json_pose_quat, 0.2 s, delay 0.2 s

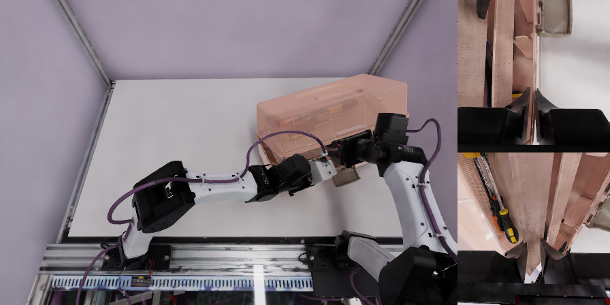R 284 -275 185, 62 20 -76, -72 -25 -65, 20. L 225 -204 101, 40 -73 -56, -92 -31 -24, 8. Camera -126 11 858, 51 2 -86, 1 -100 -2
{"right": {"position": [0.284, -0.275, 0.185], "rotation": [0.278, -0.763, 0.545, -0.209], "gripper": 0.020}, "left": {"position": [0.225, -0.204, 0.101], "rotation": [0.178, 0.684, -0.558, 0.435], "gripper": 0.008}}

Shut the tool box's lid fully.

{"right": {"position": [0.281, -0.273, 0.190], "rotation": [0.307, -0.754, 0.540, -0.213], "gripper": 0.035}, "left": {"position": [0.223, -0.204, 0.101], "rotation": [0.179, 0.684, -0.558, 0.434], "gripper": 0.030}}
